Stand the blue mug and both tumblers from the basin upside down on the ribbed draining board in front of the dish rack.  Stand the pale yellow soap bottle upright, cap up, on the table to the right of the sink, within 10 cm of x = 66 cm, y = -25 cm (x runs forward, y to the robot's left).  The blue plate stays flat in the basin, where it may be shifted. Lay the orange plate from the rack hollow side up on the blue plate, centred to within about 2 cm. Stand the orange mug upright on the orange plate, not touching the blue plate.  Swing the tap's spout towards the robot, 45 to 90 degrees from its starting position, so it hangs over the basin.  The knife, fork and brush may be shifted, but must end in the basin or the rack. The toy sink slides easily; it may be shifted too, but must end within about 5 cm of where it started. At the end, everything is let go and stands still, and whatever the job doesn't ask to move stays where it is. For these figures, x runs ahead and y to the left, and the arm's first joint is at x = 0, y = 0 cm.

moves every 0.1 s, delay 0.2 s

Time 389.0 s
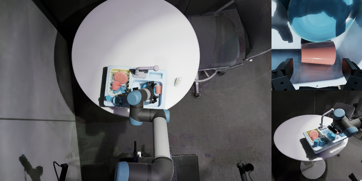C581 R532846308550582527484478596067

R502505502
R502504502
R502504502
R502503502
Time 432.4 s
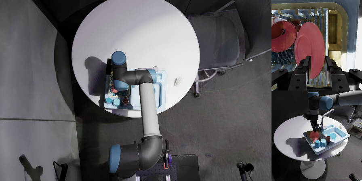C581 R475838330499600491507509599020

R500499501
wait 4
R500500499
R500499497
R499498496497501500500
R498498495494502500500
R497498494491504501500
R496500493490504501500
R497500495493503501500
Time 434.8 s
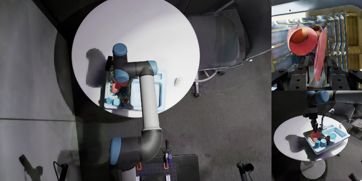C581 R473835324494594467516534593020

R500503498497501500500
R499503498497502501500
R499503497497501501500
R499503498497501501500
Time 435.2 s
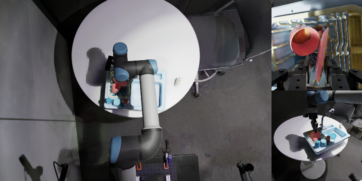C581 R472835323494593464517537591020

R499503498496501501500
R499503498496502501500
R499503498497502501500
R500503498
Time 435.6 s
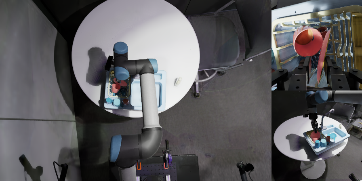C581 R472835322492592461518540590020

R500503499
R501502500
hold
hold
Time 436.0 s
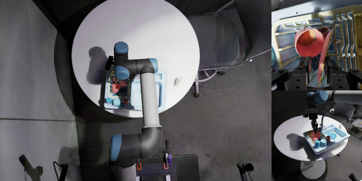C581 R472835322491591459519542589020

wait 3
R500501500499500500480
R500501500499500500480
R500501500500500500482
hold
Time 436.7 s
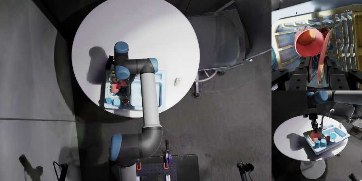C581 R472835322491591459519542589011

hold
hold
hold
hold
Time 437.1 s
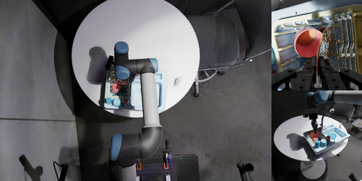C581 R472836322491591459519542589004

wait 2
R500495501
R500490502
R501486502
R501487502
R501486501
R500485501
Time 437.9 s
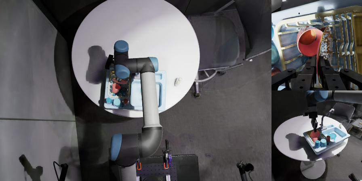C581 R472832322491591459519542589004

R500485501
R500484501
R500484500
R500485500
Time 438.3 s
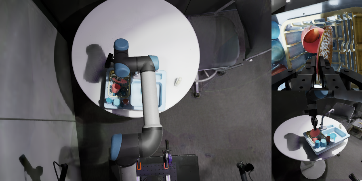C581 R472827323491591459519542589004

R500484500
R500483500
R500484500
R500483500
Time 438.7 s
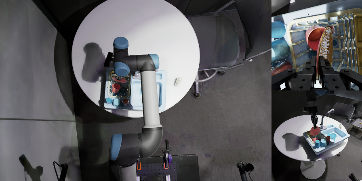C581 R472823323491591459519542589004

R500488500
R500494500
R500498500
hold
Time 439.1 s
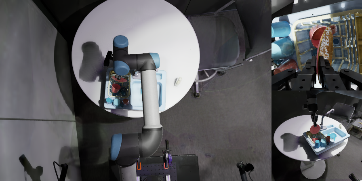C581 R472818323491591459519542589004

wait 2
R503497500501499501496
R510493501503498503496
R520486501507497507496
R529479500511496511496
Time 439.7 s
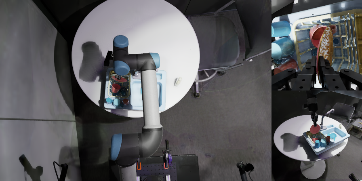C581 R473818323490591459518542589004

R537473497515494514496
R543470493518492515496
R548469488521490514496
R549469482524489513496
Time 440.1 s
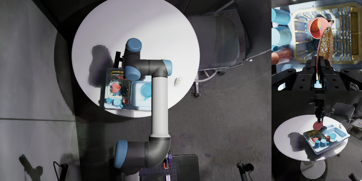C581 R483811323480594471507531595004

R547470477526488511496
R544473472527488508496
R539477469527488505496
R533481468526488503496
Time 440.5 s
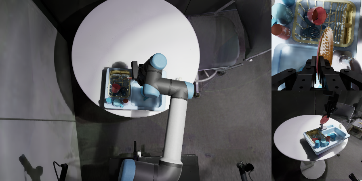C581 R501801317467594496491501600004

R526485469524489501496
R520489472520491500496
R514492477515494499496
R508495485509496499496
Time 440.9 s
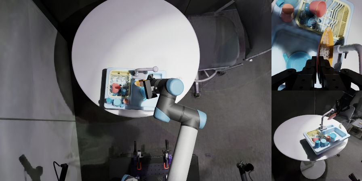C581 R513795306462590520477470593004

R503498493504498499496
R501499498
hold
hold
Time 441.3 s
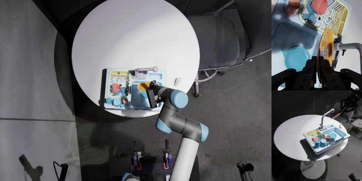C581 R516793301462588528473461588004

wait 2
R500503501501500500496
R503513504503499500496
R506526508506497499496
R509540511509496499496
R510549511511495498496
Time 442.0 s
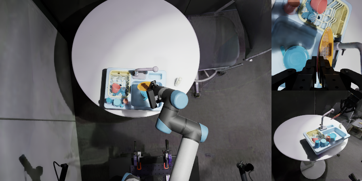C581 R517796302462587530472458586004

R511554508512495498496
R509554503512494497496
R507552499512494496496
R504547495512495496496
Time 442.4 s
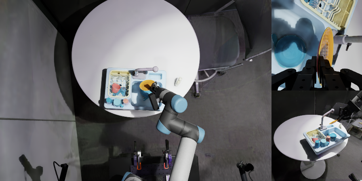C581 R520812305462584539465447578004

R503539493510496497496
R501530492508497498496
R500519494504497498496
R499510497
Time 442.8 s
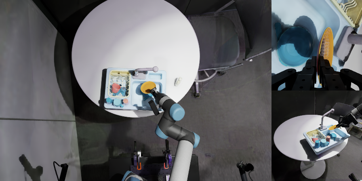C581 R522828304463579549458439567004

R500504499
R500503499
R500502499
R499502500
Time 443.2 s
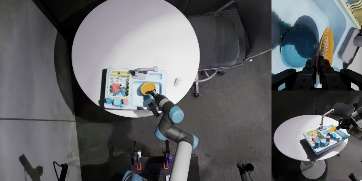C581 R522831303463578551456437564004

R499502500
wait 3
R500506501500501500496
R501510501500502499496
R500510501
R500509500499502499496
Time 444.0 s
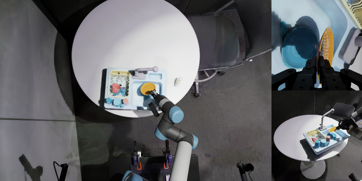C581 R522832303463578551456438565004

R500509501
R500510501
R500509501
R499509500500501499496
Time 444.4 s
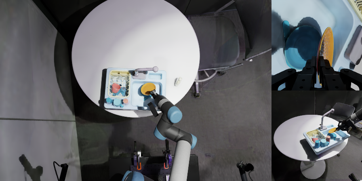C581 R522836303465579551457438566004

R500508500
R500507500
R500506500
R499507499
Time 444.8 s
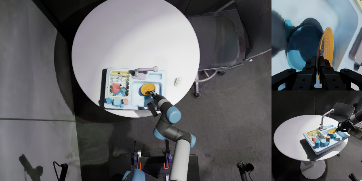C581 R522838303466579551457439566004

R499506499
R500506500
R500505500
R500505500
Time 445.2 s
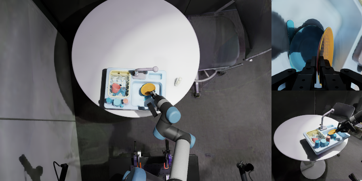C581 R522840303466579551457439566004

R500503500
R500503500
R500503500
R500503500
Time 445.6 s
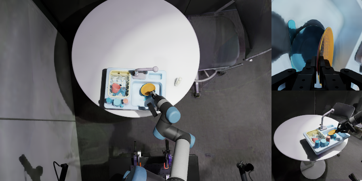C581 R522842303466579551457439567004

R500503500
R500503500
R500503500
R500503500
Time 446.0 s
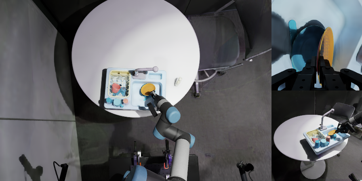C581 R522843303466579551457439566004

R500504500
R500504500
R500504500
R499502499
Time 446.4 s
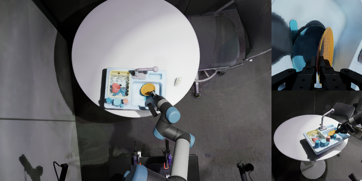C581 R522844303466579551457439566004

R499502499
R500501500
hold
hold
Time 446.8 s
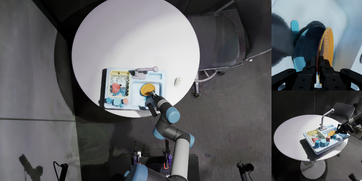C581 R522845303466579551457439567004

hold
R500500500500500500514
R500500500500500500512
R501502498497500498512
R502504497495500497500
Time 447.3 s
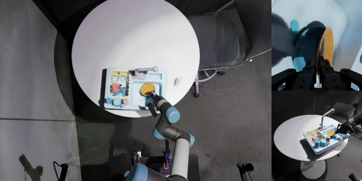C581 R522845303466579551457439567009

R503506496493500495500
R503506496493500495500
R503505496492499494500
R503505496492499494500
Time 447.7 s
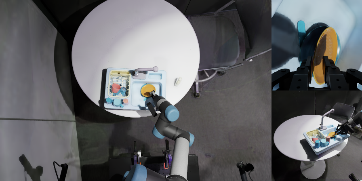C581 R523847302470584546455445571016

R503504496493499494500
R503504496493500495500
R502503497494500496500
R502503498494500496500
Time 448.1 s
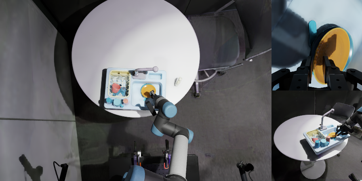C581 R524850300476590537451456575016

R502503498495500496500
R502503498495500497500
R501502498
hold
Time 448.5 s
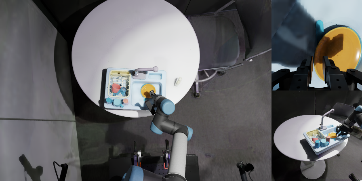C581 R525851299480593530449464578016

R500494500
R500489500
R501484500
R501484500
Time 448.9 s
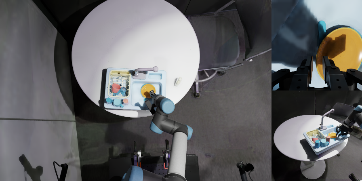C581 R525851298481594528449466579016

R501482501
R500482501
R500482501
R500482501
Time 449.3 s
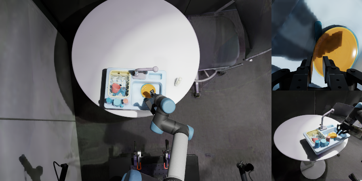C581 R525846298481594528449466579016

R500482502
R500481502
R500481501
R500481501
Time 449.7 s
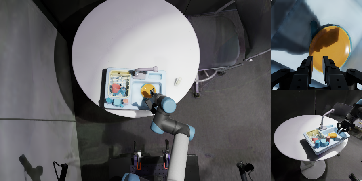C581 R525841298481594528449466579016

R500487501
R500493501
R500497501
R500497501
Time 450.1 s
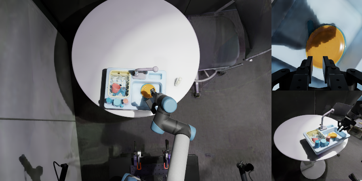C581 R525836298481594528449466579016

R500497501
R500497501
R500498500
hold
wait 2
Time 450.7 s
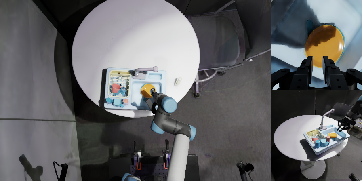C581 R525835299481594528449466579016

hold
R499498502
R497495506498500501500
R493489513496500502500
R489484519493500502500
R485479523491500503500
R482474524489500503500
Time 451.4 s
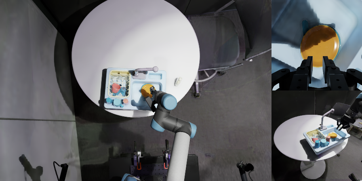C581 R524832301480595525449468580016

R478471523487500504500
R475467521487500503500
R473466518487500503500
R472466513487500502500
